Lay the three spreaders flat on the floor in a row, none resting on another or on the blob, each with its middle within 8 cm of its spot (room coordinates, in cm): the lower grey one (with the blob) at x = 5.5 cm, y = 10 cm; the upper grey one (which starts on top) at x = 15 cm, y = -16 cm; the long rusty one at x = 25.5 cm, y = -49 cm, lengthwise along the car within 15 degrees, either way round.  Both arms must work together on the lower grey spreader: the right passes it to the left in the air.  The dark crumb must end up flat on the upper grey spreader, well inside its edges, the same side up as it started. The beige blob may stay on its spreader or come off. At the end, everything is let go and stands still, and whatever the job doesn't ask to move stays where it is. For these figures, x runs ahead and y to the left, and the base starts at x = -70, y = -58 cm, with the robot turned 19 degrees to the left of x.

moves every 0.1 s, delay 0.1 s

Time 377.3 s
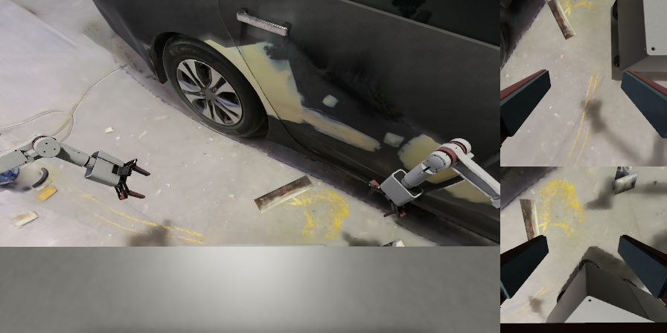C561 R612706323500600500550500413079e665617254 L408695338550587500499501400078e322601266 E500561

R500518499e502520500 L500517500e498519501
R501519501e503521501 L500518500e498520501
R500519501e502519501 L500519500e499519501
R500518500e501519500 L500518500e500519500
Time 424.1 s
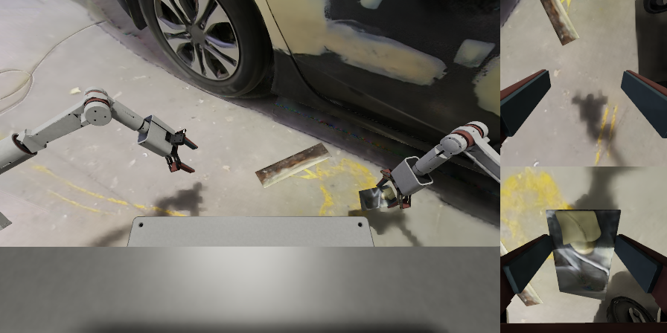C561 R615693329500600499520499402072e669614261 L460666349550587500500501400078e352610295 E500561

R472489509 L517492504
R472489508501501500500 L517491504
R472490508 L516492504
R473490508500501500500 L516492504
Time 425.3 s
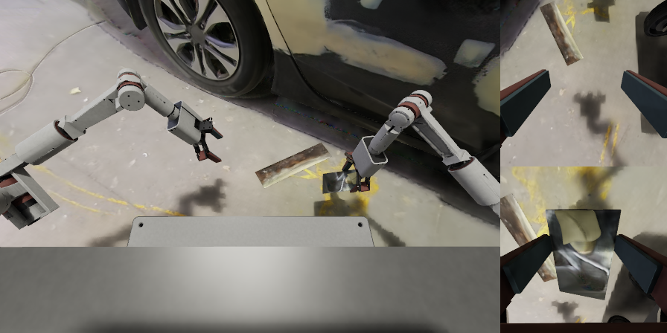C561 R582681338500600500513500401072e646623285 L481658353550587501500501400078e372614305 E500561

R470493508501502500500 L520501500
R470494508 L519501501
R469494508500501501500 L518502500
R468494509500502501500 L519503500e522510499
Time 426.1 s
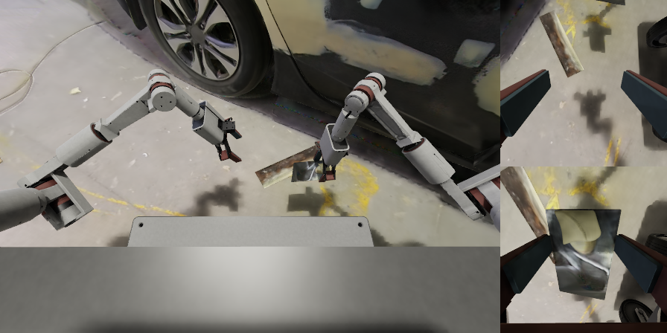C561 R556676345500600500507500400072e624623300 L496660354550587500500500400078e389621306 E500561

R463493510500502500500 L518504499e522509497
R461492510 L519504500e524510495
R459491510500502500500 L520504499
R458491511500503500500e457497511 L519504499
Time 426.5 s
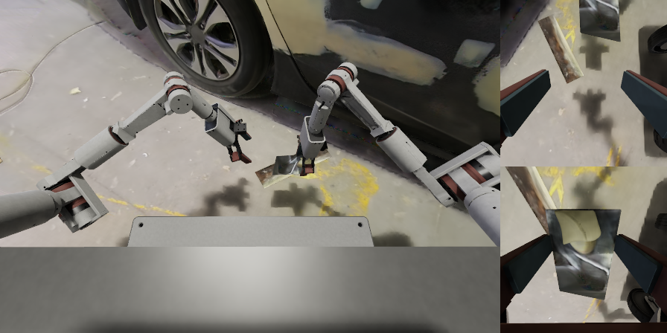C561 R542673349500600500504500400072e611622306 L503661354550586501500501400078e396623306 E500561

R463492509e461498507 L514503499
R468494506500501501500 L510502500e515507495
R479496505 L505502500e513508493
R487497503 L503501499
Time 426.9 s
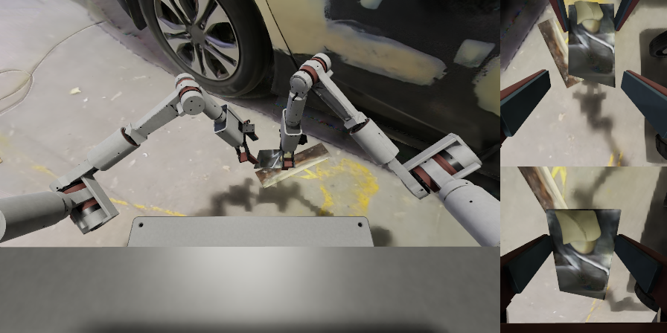C561 R528670352500600500502500400072e598620309 L508662354550586501500501400078e401624306 E500561

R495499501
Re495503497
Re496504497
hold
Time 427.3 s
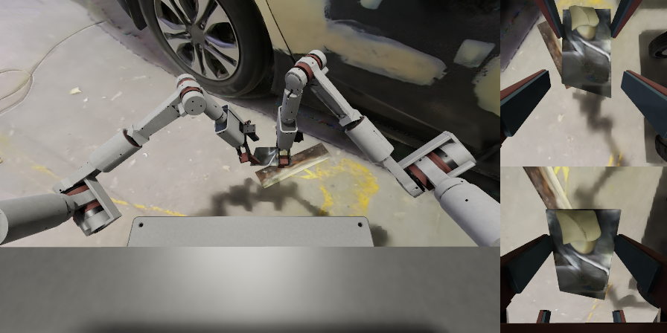C561 R526669353500600501501501400072e595620310 L509662354550586501500501400078e403625305 E500561

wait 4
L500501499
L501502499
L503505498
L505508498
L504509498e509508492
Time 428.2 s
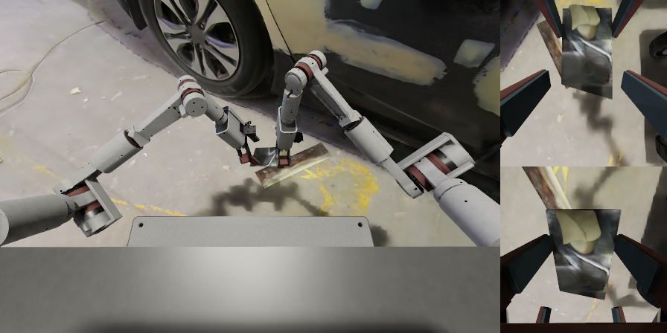C561 R526669353500600501501501400072e595620310 L510664353550586501500501400078e404626304 E500561

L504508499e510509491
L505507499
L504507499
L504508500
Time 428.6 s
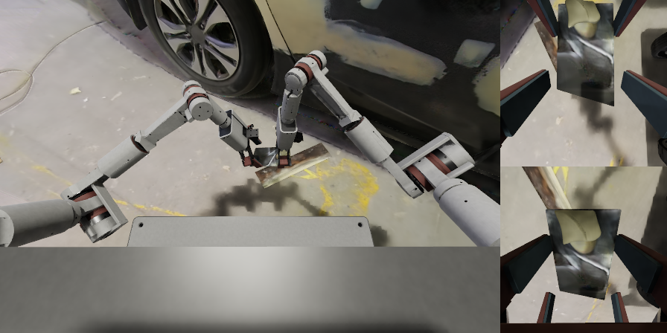C561 R526669353500600501501501400072e594620310 L511667353550587501500501400078e406627302 E500561

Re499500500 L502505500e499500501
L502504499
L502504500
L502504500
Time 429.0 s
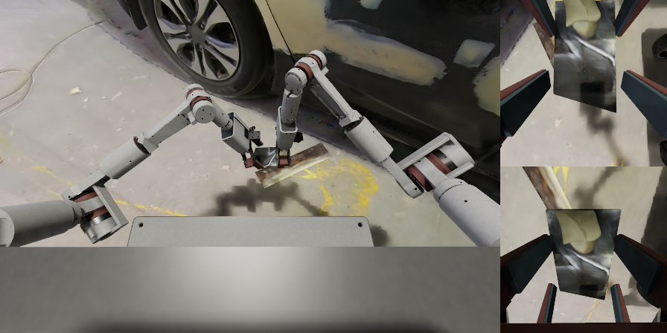C561 R526669353500600501501501400072e594620309 L512669353550587500500500400078e407628302 E500561

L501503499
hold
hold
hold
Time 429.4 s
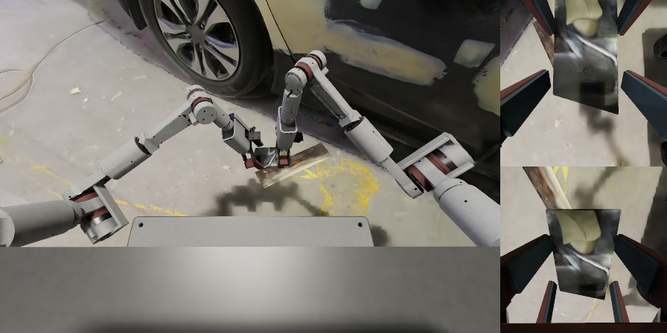C561 R526669353500600501501501400072e594620309 L512670353550587500500500400078e407628302 E500561

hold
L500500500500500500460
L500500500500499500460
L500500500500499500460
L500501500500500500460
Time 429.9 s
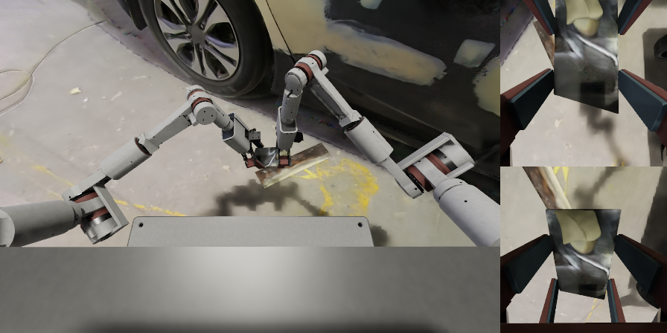C561 R526669353500600501502501400072e594620309 L512670353550587501501501400071e407628301 E500561

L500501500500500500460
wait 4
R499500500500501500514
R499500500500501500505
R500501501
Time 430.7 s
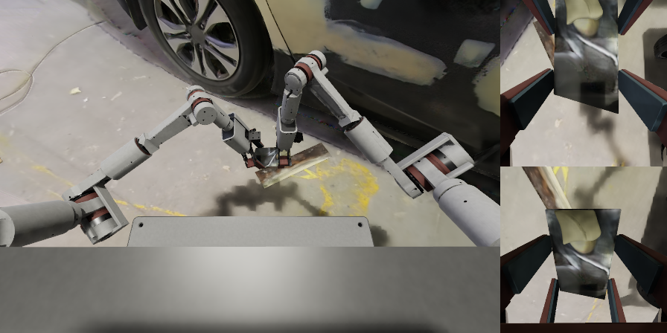C561 R526669353500600501501501400075e594620309 L512670353550587501501501400071e407628301 E500561

hold
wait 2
R505496500 L496500500
R509491500 L492500500
R525491500 L483501500
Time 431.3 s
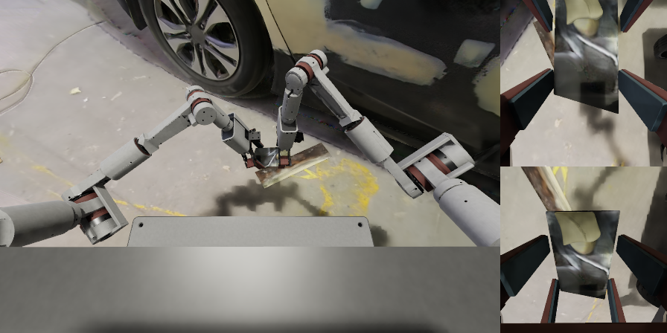C561 R528668353500600500501500400076e597620309 L511670353550586501501501400071e404628301 E500561

R539492501 L475501500
R549507500500498500500e536512484 L465503499
R554522497500496500500e542516476 L458504499e469506487
R552534489500489500500 L453508497
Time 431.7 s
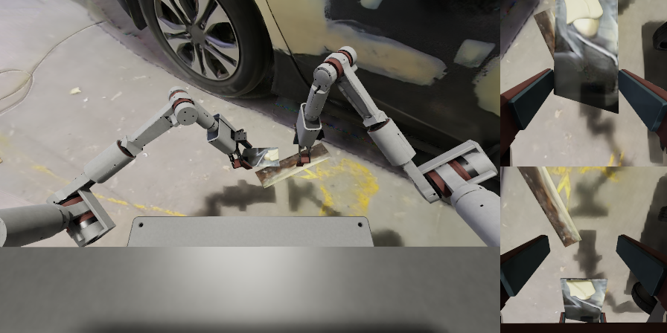C561 R546670352500600501505501400076e610623304 L498670352550586501500501400071e395629297 E500561

R548539486500482500500 L452509495
R545542482500480499500 L452512493
R545543481500479499500 L452513493
R544543481499479499500 L452514492
